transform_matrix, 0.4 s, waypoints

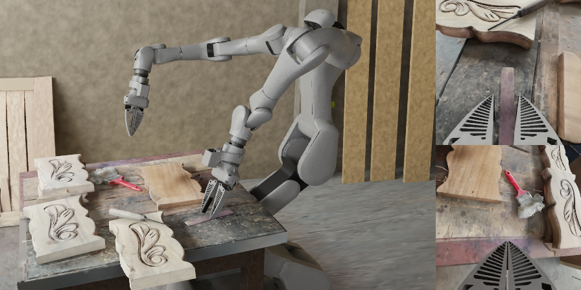R 638 -362 124, 29 34 -89, 95 0 31, 0. L 500 225 21, 42 9 -90, 21 -98 0, 47. Camera 1000 1686 821, -32 -88 -34, -94 34 0
right matrix: -0.105 0.950 0.295 0.638 0.941 -0.002 0.339 -0.362 0.323 0.313 -0.893 0.124; gripper: 0.000
left matrix: 0.881 0.207 0.425 0.500 0.185 -0.978 0.092 0.225 0.435 -0.003 -0.901 0.021; gripper: 0.047

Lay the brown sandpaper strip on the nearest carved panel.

right matrix: -0.104 0.950 0.295 0.638 0.941 -0.002 0.340 -0.362 0.323 0.313 -0.893 0.124
left matrix: 0.881 0.206 0.425 0.500 0.184 -0.979 0.092 0.225 0.435 -0.003 -0.900 0.014
